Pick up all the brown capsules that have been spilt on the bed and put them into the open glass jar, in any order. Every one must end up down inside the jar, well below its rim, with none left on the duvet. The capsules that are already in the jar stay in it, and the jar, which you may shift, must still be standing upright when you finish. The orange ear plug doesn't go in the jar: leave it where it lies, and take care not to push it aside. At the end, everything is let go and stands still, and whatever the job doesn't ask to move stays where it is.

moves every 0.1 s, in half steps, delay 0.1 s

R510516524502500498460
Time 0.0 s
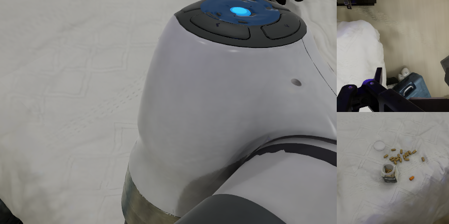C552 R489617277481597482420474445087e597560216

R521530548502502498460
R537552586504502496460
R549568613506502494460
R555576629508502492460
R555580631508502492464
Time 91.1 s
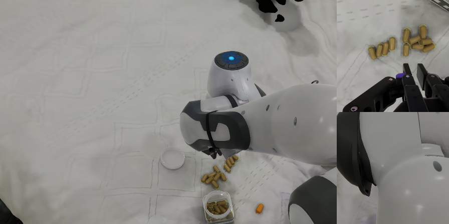C552 R528731395500600500416500446015e557602299

R500496498
R502496496
R502496496
R502498496
R502496496
R502496496
R502498496
R502498496
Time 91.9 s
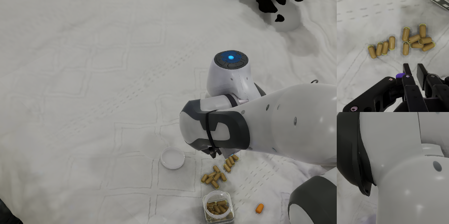C552 R527730395500600500416500446015e557601299

R502498496
R502498496
R502498496
R502498496
R502498496
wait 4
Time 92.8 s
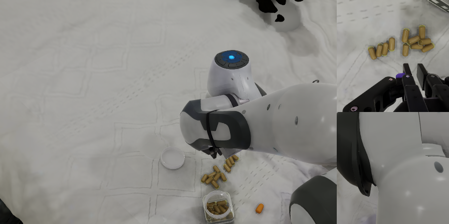C552 R528730395500600499416500446015e557601299

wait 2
R498518502502502500505
R498534504502502500505
R498554506
R496566510
R494572514504502500500
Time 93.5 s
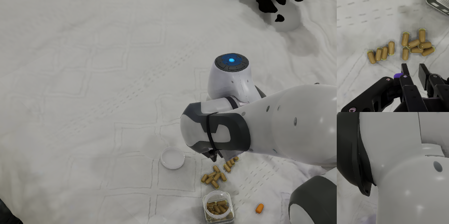C552 R528732393501600498415500447020e557602299

R492568516
R490558520
R488546524
R488538526
R488532526
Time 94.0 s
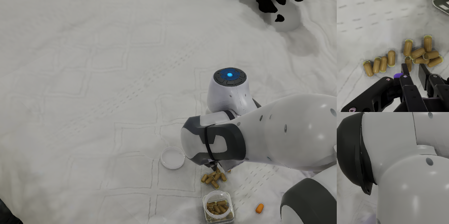C552 R529741392502600498415500447020e556606301

R488532526
R488534524
R488532524
R488528522
R488524520
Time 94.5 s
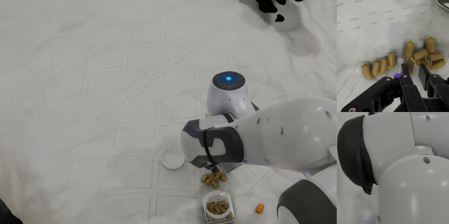C552 R529744392502600498415501447020e556608302

R488520520
R488518520
R490516520
R490516520
R490516518
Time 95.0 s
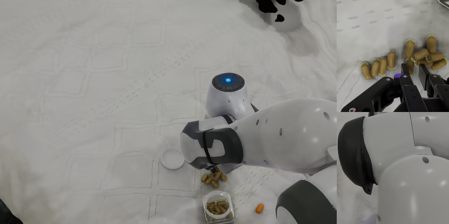C552 R529745393502600499415501447020e555609302

R492512514
R496508508
R498502504
hold
R500496498
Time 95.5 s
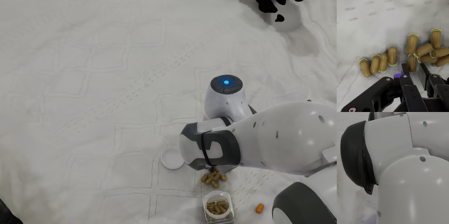C552 R528747395501600500415501447020e555612303

R498496498
R500496496
R500498496
R500498496
R500498496
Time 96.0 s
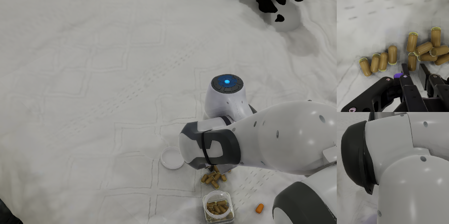C552 R528747395501600501415501448020e555612304

R502498496
R502498496
R502498496
R502498496
R502498496
R502498496
R502498496
R502498496
R502498496
R502498496
R502498496498500500479
R502500496498500500479
R502498498498500500482
R502496498498500500491
R502482498500500500491
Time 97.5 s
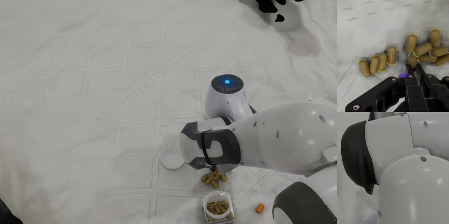C552 R528747395501600500415501448009e555612303

R500468500500500500491
R500434494
R500406486
R498380462502500496491
R497364438504500494491
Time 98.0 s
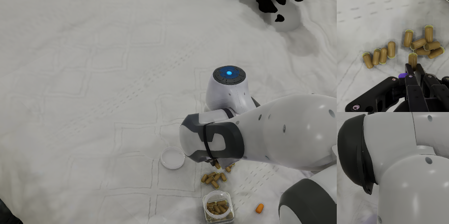C552 R527739395500600500415500448009e556606301

R495372402510500488491
R499384374514502482491
R498412350518504478491
R498436338520504480491
R500466350520504484491
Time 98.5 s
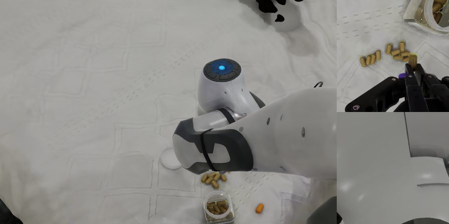C552 R524718378506600505416508446009e555585286

R503486370518504488491
R507504408514504492491
R509514442512504496491
R508514478510504498491
R506512500510504498491
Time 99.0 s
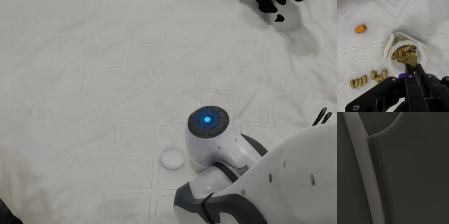C552 R524717355513599509417516447009e554575272

R502504514510504500491
R498500518510504500491
R496498520510504500491
R494496520510502498491
R494496520510502498491
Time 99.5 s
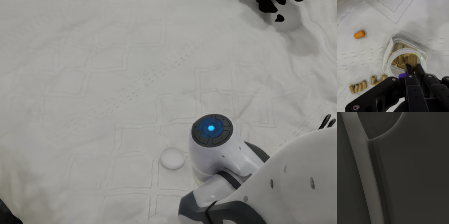C552 R525719353513599509416516448009e554574271

R494496520508502498491
R494498516506502500491
R496500512
R498502510
R498502508
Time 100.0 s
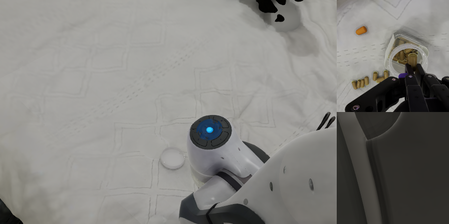C552 R524718355513598513416518449009e553574271

R498504506
R498504504
R498504504
R498504504
hold
hold
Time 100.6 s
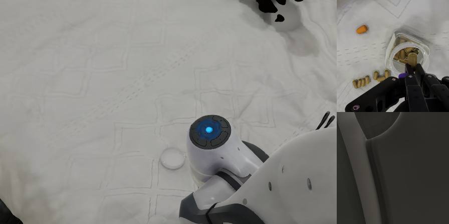C552 R524718356513598513416518449009e553575271

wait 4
R502504498
R504512498
R506526500
R508534504
R508538506
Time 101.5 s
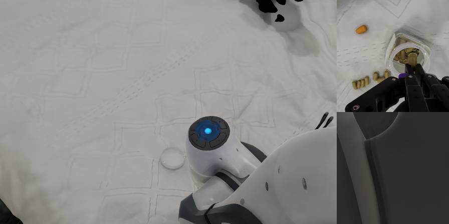C552 R525720356514598513416518449009e552576272

R508536506
R506528508
R502524506
R500520506
R498518506
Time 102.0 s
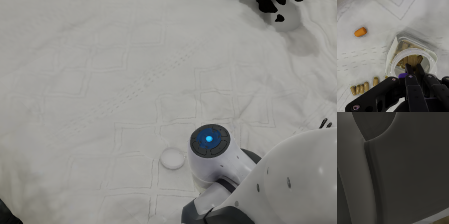C552 R526726356515598513416519449009e550579275

R498518504
R498518504
R498514502
R498510502
R496506500
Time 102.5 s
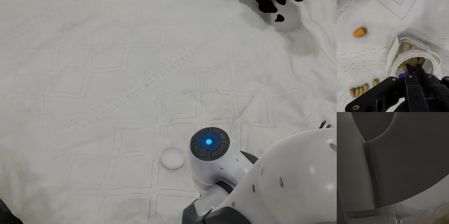C552 R527728357515598514417520449009e549580276

R496504500
R494502500
R494502500
R496502500
hold
hold
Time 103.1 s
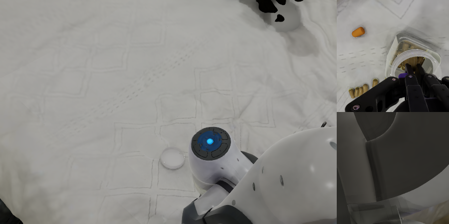C552 R526729357514598513416519449009e549581277

hold
hold
hold
R500500500502500500514
R500500500502500500507
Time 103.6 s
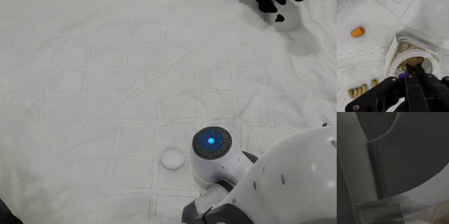C552 R526729357513598513416518449009e549581277

R500486494502500500506
R500470490
R498446484
R496422480
R498402500492498498500
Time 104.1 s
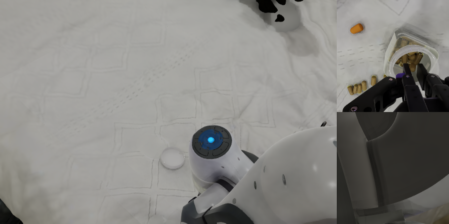C552 R525727358512598514416518449015e550580277

R502390520484496498500
R505420564476492500500
R505458602472488502500
R507516618470486502500
R509562624468486502500
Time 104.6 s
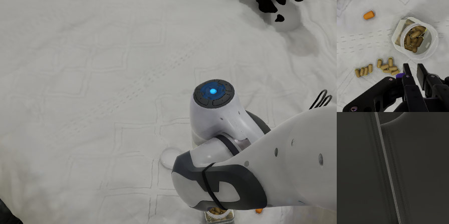C552 R524712367510599505418511444015e555578277

R503594598470488500500
R499604576474490500500
R495590548482492498500
R492568528488496498500
R492540514492498498500
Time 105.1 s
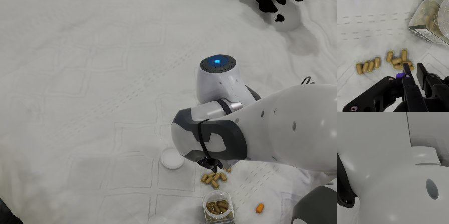C552 R527727382508599492422501437015e554594293

R494520506
R496504502
hold
R502494500
R502494498
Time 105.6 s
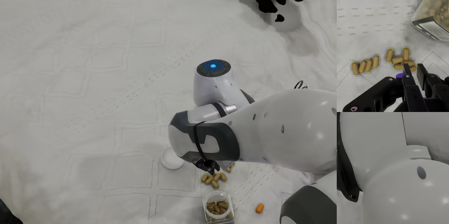C552 R526731383508599490423500437015e553599296

R502496498
hold
hold
hold
hold
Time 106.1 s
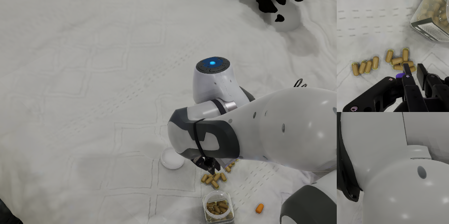C552 R526731383509599489423499437015e553599296

hold
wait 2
R506512496502502500505
R512526490502504500505
R516546486
R516558484
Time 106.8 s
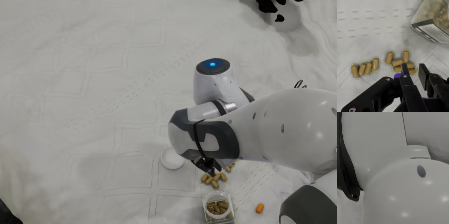C552 R526732382509599488422499437020e553600297

R512562486
R508554488504504500500
R504544490504504502500
R502532494504504502500
R500526496504504502500
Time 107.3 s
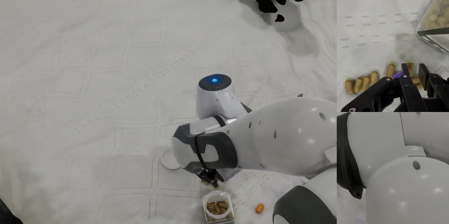C552 R529742380510599487422500437020e553604299

R500520498504504502500
R500518500504504502500
R500520500506504502500
R498518502506504502500
R498514498504504502500
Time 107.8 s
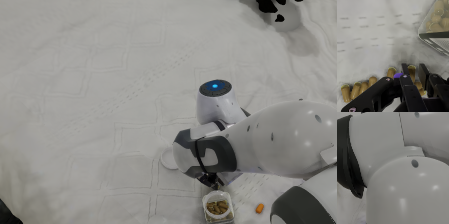C552 R529746379510599487422500437020e553606300

R500510496504504502500
R498506498504504502500
R498502500506504502500
R498502500506504502500
R498502500504504502500
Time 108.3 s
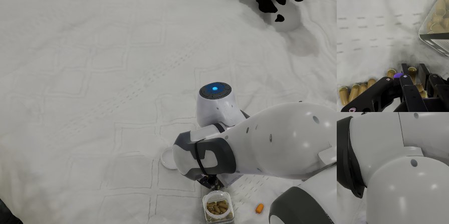C552 R529747379510599487422500437020e552607300

R500502498504504502500
R500502496
R502500496
R502498496
R500496496
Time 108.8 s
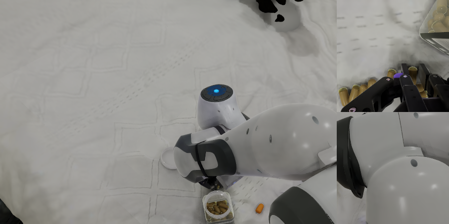C552 R529748379509599489421500438020e552607300

R500494496
R500494496
R500494496
R500494498
R500496500
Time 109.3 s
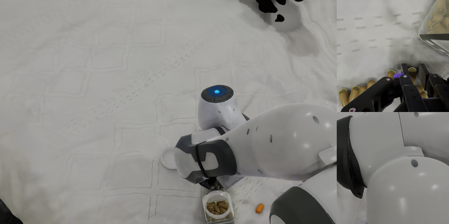C552 R529748379509599489421500439020e552607300

hold
hold
hold
hold
R500502500500500500479
R500502500500500500479
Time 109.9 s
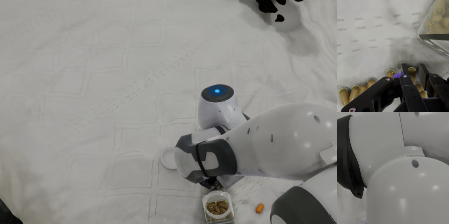C552 R529747379509599489421500439019e553606300

R500502500500500500483
R500500500500500500491
R498486502500500500491
R498472504500500500491
R494440504
